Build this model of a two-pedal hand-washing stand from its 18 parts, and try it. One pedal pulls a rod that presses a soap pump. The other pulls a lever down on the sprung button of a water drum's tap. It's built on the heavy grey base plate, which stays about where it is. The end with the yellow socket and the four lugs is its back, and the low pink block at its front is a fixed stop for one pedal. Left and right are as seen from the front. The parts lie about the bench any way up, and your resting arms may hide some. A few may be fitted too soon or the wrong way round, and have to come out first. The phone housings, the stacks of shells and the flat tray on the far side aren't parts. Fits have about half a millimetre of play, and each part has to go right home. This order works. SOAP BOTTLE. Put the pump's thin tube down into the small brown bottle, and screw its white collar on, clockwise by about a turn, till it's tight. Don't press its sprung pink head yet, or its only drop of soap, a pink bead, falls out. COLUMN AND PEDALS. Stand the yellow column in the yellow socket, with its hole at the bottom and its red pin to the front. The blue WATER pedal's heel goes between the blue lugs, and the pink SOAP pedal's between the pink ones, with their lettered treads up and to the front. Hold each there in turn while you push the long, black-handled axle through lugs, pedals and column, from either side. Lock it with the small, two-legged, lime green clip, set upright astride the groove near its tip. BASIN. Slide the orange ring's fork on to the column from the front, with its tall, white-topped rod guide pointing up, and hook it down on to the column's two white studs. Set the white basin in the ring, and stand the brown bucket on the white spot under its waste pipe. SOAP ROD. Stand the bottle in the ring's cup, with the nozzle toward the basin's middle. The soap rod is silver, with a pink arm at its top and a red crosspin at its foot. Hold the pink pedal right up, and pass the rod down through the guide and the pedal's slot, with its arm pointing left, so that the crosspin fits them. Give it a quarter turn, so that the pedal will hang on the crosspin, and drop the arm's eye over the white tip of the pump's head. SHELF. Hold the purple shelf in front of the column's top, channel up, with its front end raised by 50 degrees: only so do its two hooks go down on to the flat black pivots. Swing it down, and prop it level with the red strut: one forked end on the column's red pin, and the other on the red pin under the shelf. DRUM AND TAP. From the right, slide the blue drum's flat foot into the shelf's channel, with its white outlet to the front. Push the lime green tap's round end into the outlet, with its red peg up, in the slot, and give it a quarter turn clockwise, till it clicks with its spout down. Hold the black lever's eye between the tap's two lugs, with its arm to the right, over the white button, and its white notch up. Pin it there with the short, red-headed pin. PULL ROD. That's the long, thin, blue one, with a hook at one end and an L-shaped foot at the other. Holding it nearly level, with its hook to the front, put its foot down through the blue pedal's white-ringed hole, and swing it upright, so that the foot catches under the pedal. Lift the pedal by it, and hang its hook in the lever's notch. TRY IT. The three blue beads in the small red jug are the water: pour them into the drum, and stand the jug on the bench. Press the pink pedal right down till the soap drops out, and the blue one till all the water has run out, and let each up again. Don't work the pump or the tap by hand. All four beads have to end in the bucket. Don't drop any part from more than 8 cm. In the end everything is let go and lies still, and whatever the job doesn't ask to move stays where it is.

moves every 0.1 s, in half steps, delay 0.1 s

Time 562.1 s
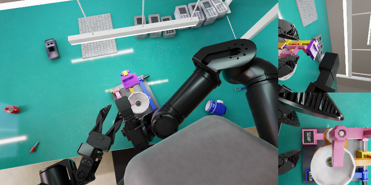C574 R491692264491598518590500544056e565599297 L475659280532523592594500467035e390599189

L472520520513510508500e500504502
L466524521515514509500e500504502
L458526519516518511500e500504502
L449530515518522515500e500504502
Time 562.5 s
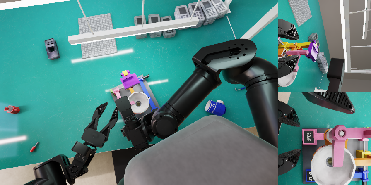C574 R491692264491598518590500544056e565599297 L470662283540516590591508458035e390600190

L444530509517526517500e502506502
L437532499517528519500e502506502
L433534490517528521500e502508502
L430536480514530525500e502508502
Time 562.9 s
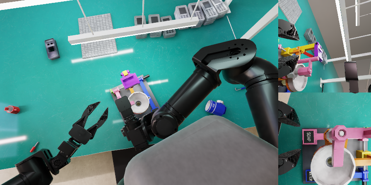C574 R491692264491598518590500544056e565599297 L460668283557510582578524443035e390600190

L430536472510530526500e502506500
L427534463508530526500e502506500
L428532457506528523500e502506500
L433530456502524523500e502506500
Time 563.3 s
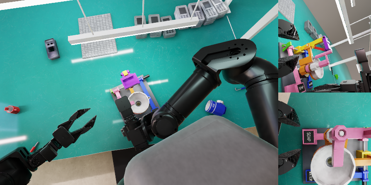C574 R491692264491598518590500544056e565599297 L447674275572516567558540429035e391602190

L438528457500520522500e500502500
L448520461501518518500e500502500
L461514469500512512500e500504500
L476510484499506508500e500502500
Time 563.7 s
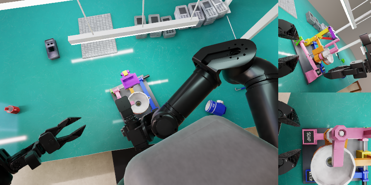C574 R491692264491598518590500544056e565599297 L436679266579526556540547422035e391602191

L491506494e500502500
hold
hold
hold
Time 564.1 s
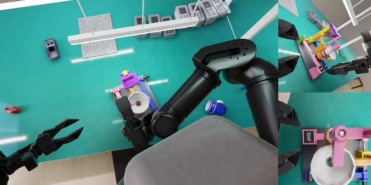C574 R491692264491598518590500544056e565599297 L434680264579528554538548421035e391602190

hold
R498500502502498502500e500500500
R487496506501494506500e508498501
R476490512502488514500e520494503
R464484522504480523500e534490506
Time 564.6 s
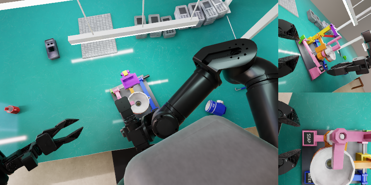C574 R489692264487598518588503547056e566599297 L434680264579528554538548421035e391602190

R460478521507474530500e544486506
R460472518507468532500e552484505
R469468513507462530500e560482504
R480464511509458530500e567480501
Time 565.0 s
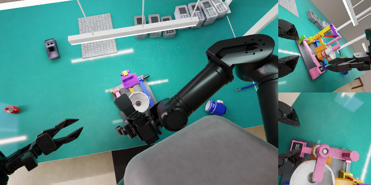C574 R480687267463592516573519566056e575596298 L434680264579528554538548421035e391602190

R493464503509454528500e573478498
R515472496510450522500e578476493
R538482494511448516500e579476489
R562492496513450508500e582476484
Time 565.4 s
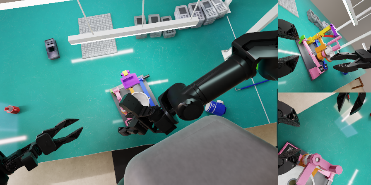C574 R480681265442582503540525588056e589592297 L434680264579528554538548421035e391602190

R585508499512452500500e583478478
R605520504512454492500e580478473
R623530515511458484500e578480469
R634532525510464479500e575482464
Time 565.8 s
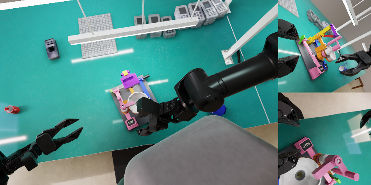C574 R499683264446583488505518598056e605588292 L434680264579528554538548421035e391602190

R642532535510472475500e572484462
R647530540509480471500e564486460
R645524539505486468500e557490461
R637516542505492468500e549492462
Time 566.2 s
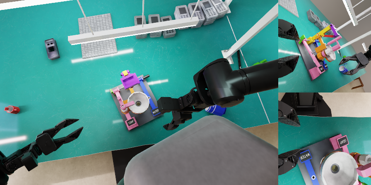C574 R529690270466593484488513598056e619585285 L434680264579528554538548421035e391602190

R621508539505498472500e543494465
R604502534504500476500e536496468
R587498527503502480500e529496473
R562496517502504486500e520498479
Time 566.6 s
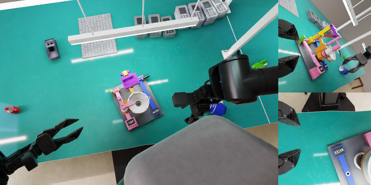C574 R554692277486598485488513598056e627584278 L434680264579528554538548421035e391602190

R537498510501502492500e512500488
R515500505e505500497
R506500503
hold
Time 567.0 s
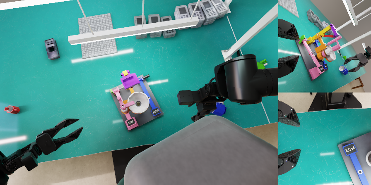C574 R560691279490598486490513599056e630583276 L434680264579528554538548421035e391602190

hold
hold
R506504503498502498500e497502504
R514510511495502493500e493504507
R528520517492502488500e485506514
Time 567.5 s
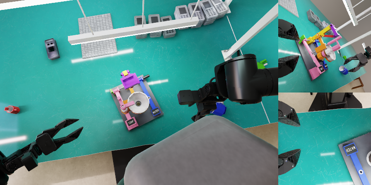C574 R561692279491598485490514598056e629584276 L434680264579528554538548421035e391602190

R540528527489504484500e480510519
R552532529483506479500e476514522
R562534531480508476500e469518525
R566532532478508474500e467520527
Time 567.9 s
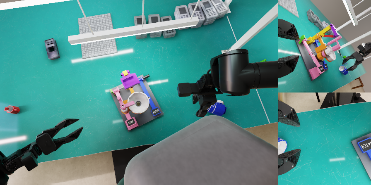C574 R570697284503597475495526597056e625586280 L434680264579528554538548421035e391602190

R572528531479510470500e463524528
R570522528479512470500e461526528
R565516525479514470500e461528524
R559508522481516470500e462528522
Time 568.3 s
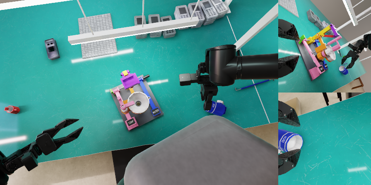C574 R583701290519589458509541591056e618590286 L434680264579528554538548421035e391602190

R548504516482514475500e464526518
R540500515486514477500e469524515
R532500512489512482500e474522512
R521500508492510486500e481518507
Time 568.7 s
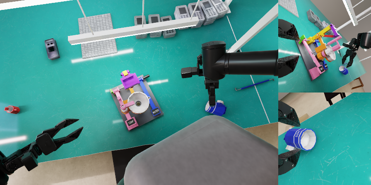C574 R592701293529580447524548584056e611594289 L434680264579528554538548421035e391602190

R513500504495506491500e487512504
R506502501e493506503
hold
hold
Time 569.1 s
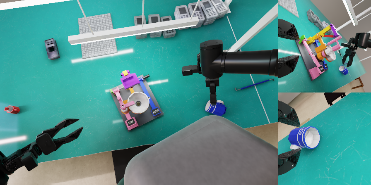C574 R595700294531576442530550581056e609596290 L434680264579528554538548421035e391602190

hold
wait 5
R503508492500500500532
R507518485500500500532
R508522479498500500525
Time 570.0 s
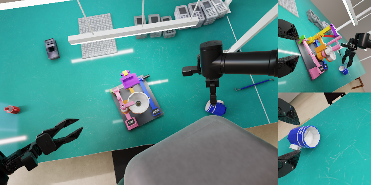C574 R595702293531576443531549581071e609597290 L434680264579528554538548421035e391602190

R504512487498500500510
R504512489
R506518487
R507522481
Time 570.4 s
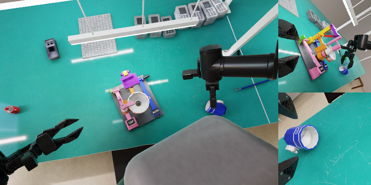C574 R596704291532575442531549581089e609599289 L434680264579528554538548421035e391602190

R504512489
R504512489
R506516487
R507518481
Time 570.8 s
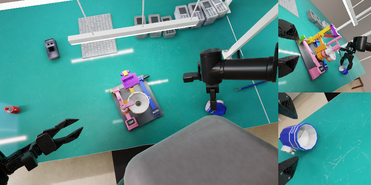C574 R598708288532575442531549581089e611602288 L434680264579528554538548421035e391602190

R505516483
R502514486
R504514489e500500500
R501508494500500502460e498496502
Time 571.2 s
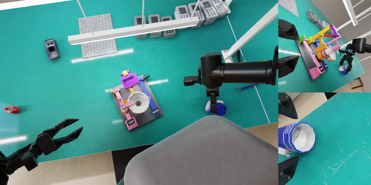C574 R600712285532575442531550581089e611604287 L434680264579528554538548421035e391602190

R502500502500500500460
R499498504502500500460
R498500502500500500460
R498500502500500502460
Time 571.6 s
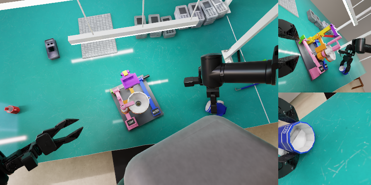C574 R600712284532575442531550581064e611603287 L434680264579528554538548421035e391602190

R498500502500500502460
R500500502500498500460
R500488502
R500476500
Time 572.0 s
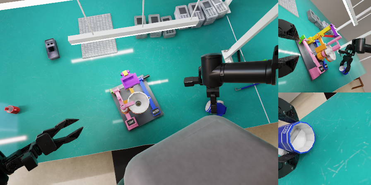C574 R600712284532575442531550581064e611603287 L434680264579528554538548421035e391602190

R500470500
R500470500
R500468502
R502470502
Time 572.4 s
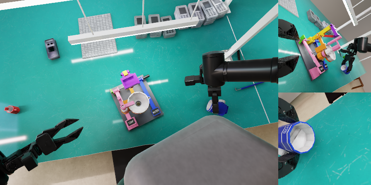C574 R600707284532575442530550581064e613600287 L434680264579528554538548421035e391602190

R502482502
R502494500
hold
hold
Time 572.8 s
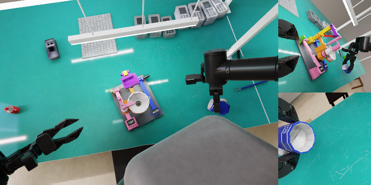C574 R600704285532575442530550581064e615597286 L434680264579528554538548421035e391602190

R495490505510506510490
R488482512519512520490
R487482514515510519490
R483484513515508519490
R477486514519512521490
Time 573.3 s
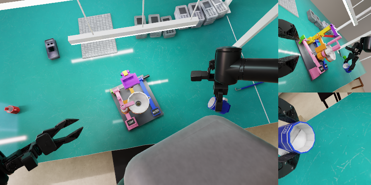C574 R598702287520583449530545584064e623595281 L434680264579528554538548421035e391602190

R482488511515510517490
R480488509515508517490
R474488510519510521490
R482490509513508518490
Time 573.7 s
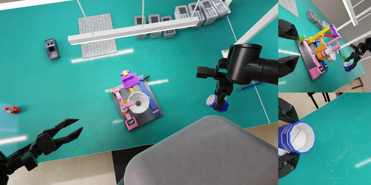C574 R594699289505591459531537587064e632593273 L434680264579528554538548421035e391602190

R481492507513508517490
R474492510519510520490
R478492508515508517490
R479492506513508517490
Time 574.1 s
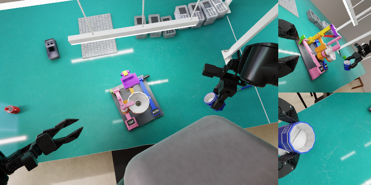C574 R590698291491595470532531589064e639591264 L434680264579528554538548421035e391602190

R472494507517510521490
R479494506515510519490
R479496504513510517490
R470496507517510519490
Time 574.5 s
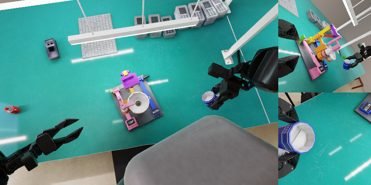C574 R585697293477596482535525590064e644589255 L434680264579528554538548421035e391602190

R477496504515508517490
R477498502513508517490
R473502503515510519490
R477502502513510517490
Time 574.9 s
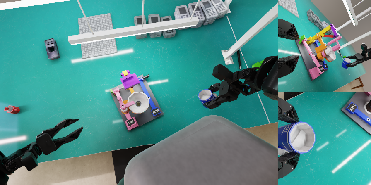C574 R579696296463593496537518591064e647588247 L434680264579528554538548421035e391602190

R478504500513510517490
R473502503517510519490
R478504498513508517490
R478508498513508517490
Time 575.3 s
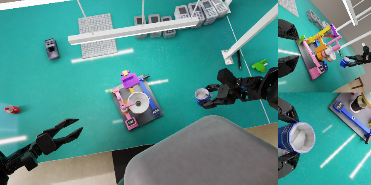C574 R574696298452587510542512590064e649586241 L434680264579528554538548421035e391602190

R475506502515510517490
R484510499512510514490
R486510502512508514490
R485510504512508514490
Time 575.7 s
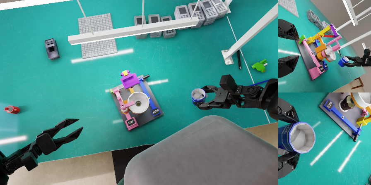C574 R569696300443579523546508588064e650586238 L434680264579528554538548421035e391602190

R488512500510506512490
R488510500508506512490
R494508499505504507490
R494508499505502505490
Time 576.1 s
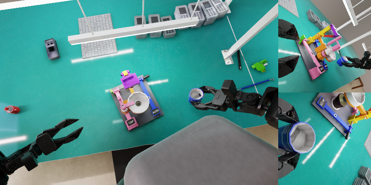C574 R566697301437571532550505587064e649588238 L434680264579528554538548421035e391602190

R491504505507504507490
R489508502507504509490
R492508501507504509490
R494508499505504507490
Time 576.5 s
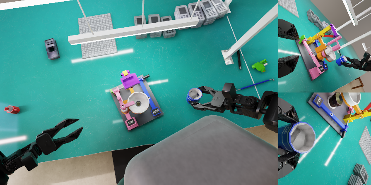C574 R564698302434565537552503585064e649589240 L434680264579528554538548421035e391602190

R496508499505504505490
R494506501505502505490
R494506501505502505490
R495506503505504505490
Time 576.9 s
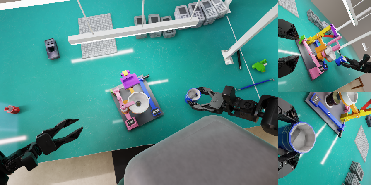C574 R562698302432561542554502584064e648591242 L434680264579528554538548421035e391602190

R494508501505502507490
R494508501505502507490
R496508501505504505490
R496506499505504505490
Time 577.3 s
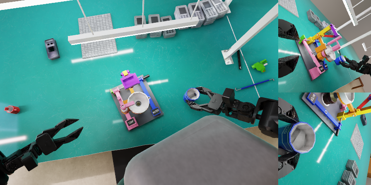C574 R561699304431556546556501583064e647594245 L434680264579528554538548421035e391602190

R494506499505502507490
R494508501505502507490
R496508501
R498504498
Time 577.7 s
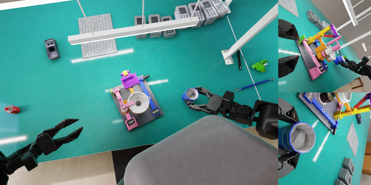C574 R560700304430551549558500582064e646597248 L434680264579528554538548421035e391602190

hold
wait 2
R500504500
R500510500
R500512500
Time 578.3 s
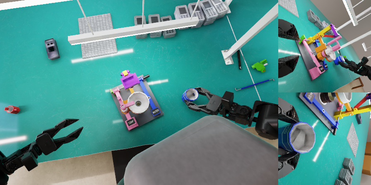C574 R560701304429551550558500582064e645598249 L434680264579528554538548421035e391602190

R500512498
R500510500
R500510500
R500508500
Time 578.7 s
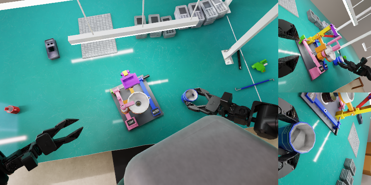C574 R560703304429551549557500582064e644599250 L434680264579528554538548421035e391602190

R500510500
R500510500
R500508500
R500508500
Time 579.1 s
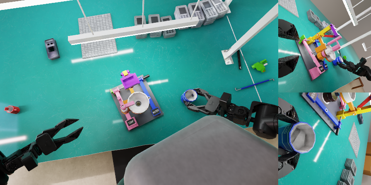C574 R560704304429551549557500582064e644600251 L434680264579528554538548421035e391602190

R500510500
R500510500
R502510500
R500506500
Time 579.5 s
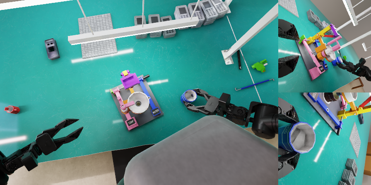C574 R560706304429551549557500582064e643602252 L434680264579528554538548421035e391602190

hold
hold
hold
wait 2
R500502500500500500525
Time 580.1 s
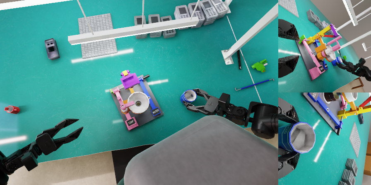C574 R559706304429550550558500582064e643602252 L434680264579528554538548421035e391602190

R500500500500500500525
R500500498500500500523
R500500500500500500511
hold
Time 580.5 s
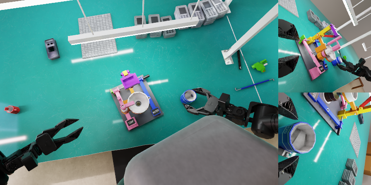C574 R559706304429550550558500582087e643602252 L434680264579528554538548421035e391602190

hold
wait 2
R514490492e508488487
R537472474e523470463
R544468471e524464457
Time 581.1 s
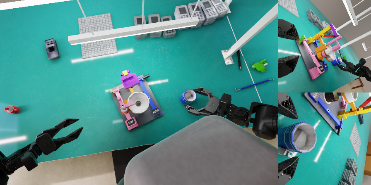C574 R560706303429551549557500582089e643602252 L434680264579528554538548421035e391602190

R523482484e512480478
R500492498
R494494501
R496496501
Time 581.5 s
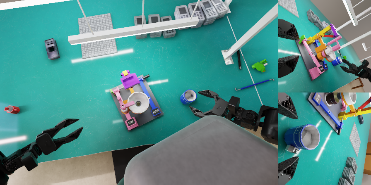C574 R566702300430551550558500582089e646597246 L434680264579528554538548421035e391602190

R496496499
R498498500
hold
hold
hold
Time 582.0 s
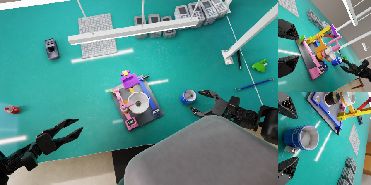C574 R566702299429550549558501582089e646597246 L434680264579528554538548421035e391602190

R500500502499486492500
R500500500499470484500
R502490513501468482500
R499488516503468484500
R499490516501466484500
